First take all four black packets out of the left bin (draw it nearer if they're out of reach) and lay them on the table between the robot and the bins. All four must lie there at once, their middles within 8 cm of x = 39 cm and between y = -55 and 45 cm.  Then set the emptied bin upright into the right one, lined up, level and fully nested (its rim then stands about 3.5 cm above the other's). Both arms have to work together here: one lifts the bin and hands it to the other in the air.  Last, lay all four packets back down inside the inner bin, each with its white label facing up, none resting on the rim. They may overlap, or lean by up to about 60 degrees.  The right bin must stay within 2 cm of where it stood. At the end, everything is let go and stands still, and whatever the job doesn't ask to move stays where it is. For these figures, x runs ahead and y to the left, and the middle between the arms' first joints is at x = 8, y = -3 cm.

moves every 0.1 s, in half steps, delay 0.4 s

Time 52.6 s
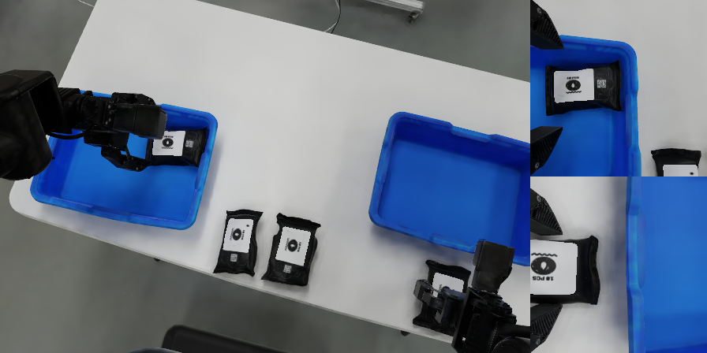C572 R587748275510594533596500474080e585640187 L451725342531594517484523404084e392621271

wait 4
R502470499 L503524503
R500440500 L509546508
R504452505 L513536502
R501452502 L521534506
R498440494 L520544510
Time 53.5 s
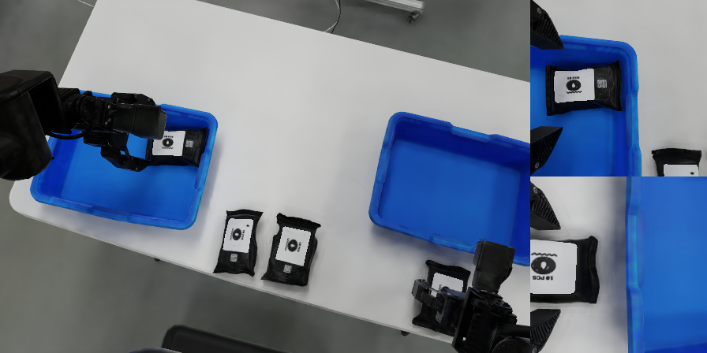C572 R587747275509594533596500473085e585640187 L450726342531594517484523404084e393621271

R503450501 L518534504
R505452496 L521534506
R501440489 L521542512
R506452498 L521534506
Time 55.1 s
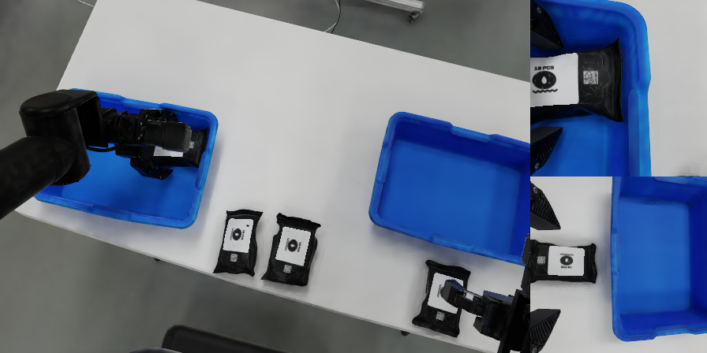C572 R590714271509594533596500473085e592631176 L456749346530594517484522404085e415633276

R501490496
R499494498 L500500500500500500460
L500500500500500500460
L500500500500500500460
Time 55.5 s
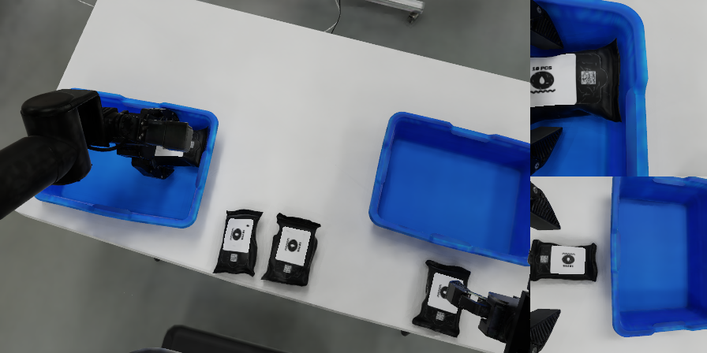C572 R590711270509594533596500473085e593631175 L457749346531594517484523404085e415633276

L499502498500500500460
L499502498500500500460
L499502498500500500460
L496454495
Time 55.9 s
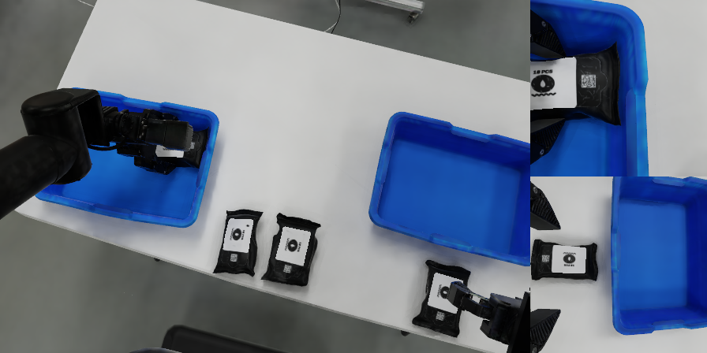C572 R590710270509594533596500473085e593630174 L457749346531594517484523404068e415633276

L492406494
L494380496
L498384488
L503430490
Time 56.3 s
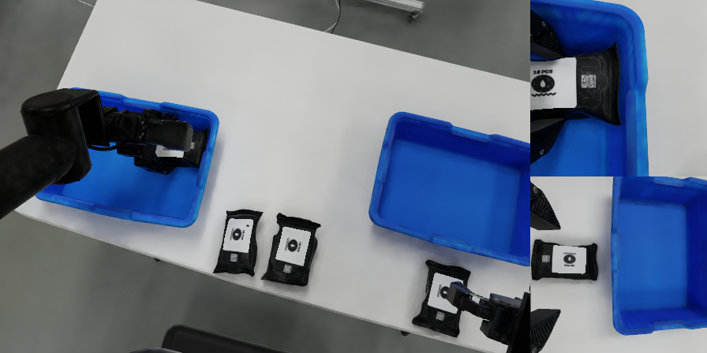C572 R590710270509594533596500473085e593630174 L458748346531594517484523404068e413632276

L497474499
L494500500
hold
hold
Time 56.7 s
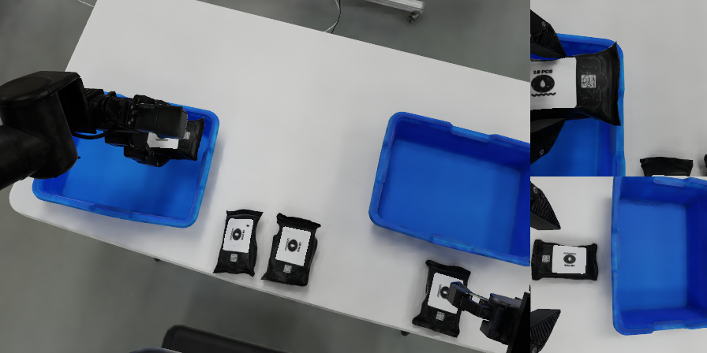C572 R590710270509594533596500473085e593630174 L458727344531594517484523404068e398624273

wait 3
L518486485
L536472471500502500490
L557476457
L557490457
L562500453500504500490
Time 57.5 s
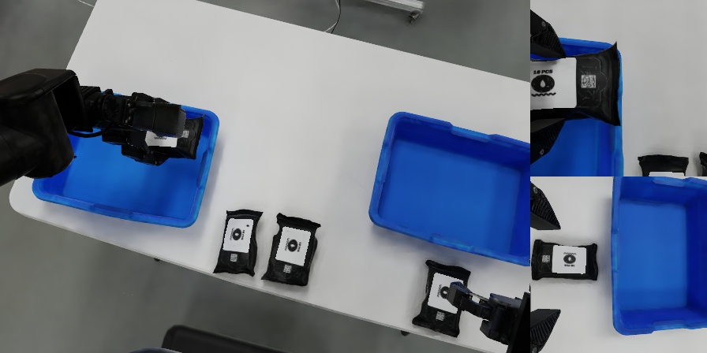C572 R590710270509594533596500473085e593630174 L458726343530594517484523404068e396623272

L567502450499506498490
L565502450
L564502451
L568502451499504498490
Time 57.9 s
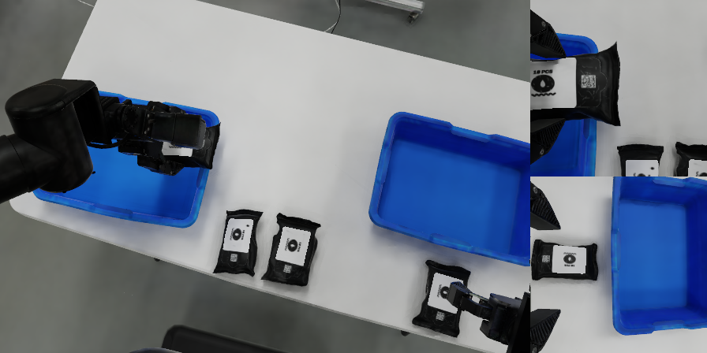C572 R590710270509594533596500473085e593630174 L467722336530594517484523404068e396624271

L568502451
L568500451499504498490
L568500451
L568500451499506498490
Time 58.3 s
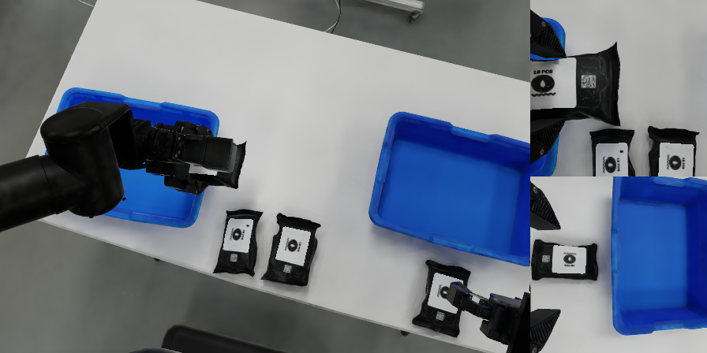C572 R590710270509594533596500473085e593630174 L479722328531594517483523404068e400628271

L567500450
L566500452e540530488
L569498453e542530488
L569500447499504498490
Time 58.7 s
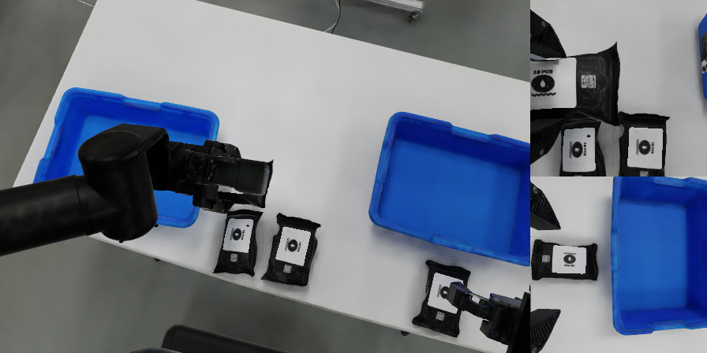C572 R590710270509594533596500473085e593630174 L490723319531594516481523404068e406632270

L567500450
L568498451
L569498453499504498490
L567498454
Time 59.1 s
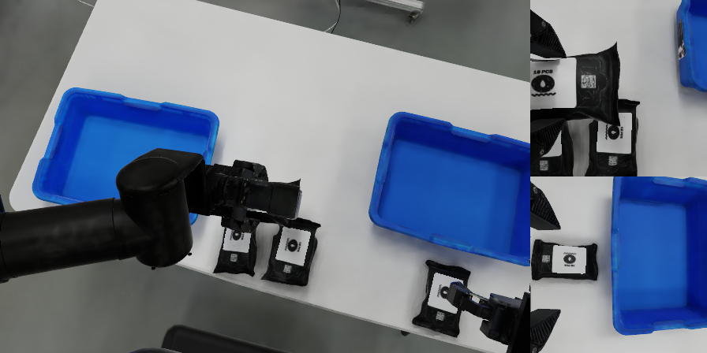C572 R590710270509594533596500473085e593630174 L502723310531594516480523405068e413637269

L564498457499504498490
L565498457
L565498457
L567498454501504497490
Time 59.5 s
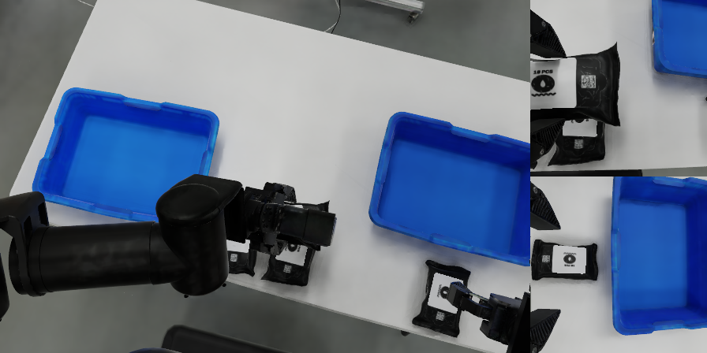C572 R590710270509594533596500473085e593630174 L514723301532594515478522405068e423641268

L566498452
L562502453
L564504453499504498490
L558520455
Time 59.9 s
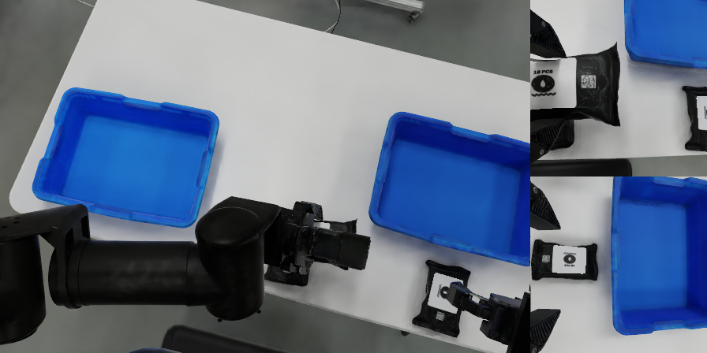C572 R590710270509594533596500473085e593630174 L526723293532594514477522405068e433644266

L552534459
L536554469
L524564477
L506566487
